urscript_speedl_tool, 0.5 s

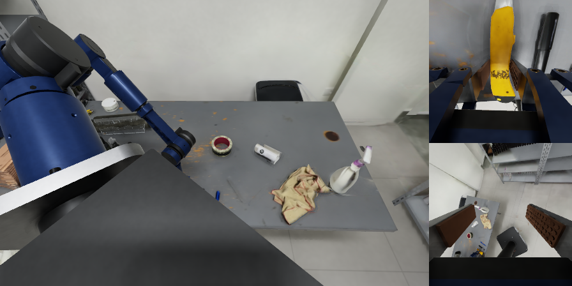R 573 103 -162, 37 81 46, 25 39 -89, 75. L -142 845 358, -1 100 0, 99 1 -16, 31. Base. Head 40 51. Camera 871, -1 78 62, 100 1 0

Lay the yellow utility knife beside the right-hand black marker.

speedl(in_tool([0.000, 0.000, 0.000, 0.00, 0.00, 0.00]), a=5) # right
rq_move(0) # right
speedl(in_tool([0.000, 0.001, 0.016, 0.00, -0.01, -0.01]), a=5) # left
rq_move(107) # left
set_base([0.000, 0.000, 0.000])
set_head([0.00, 0.00])
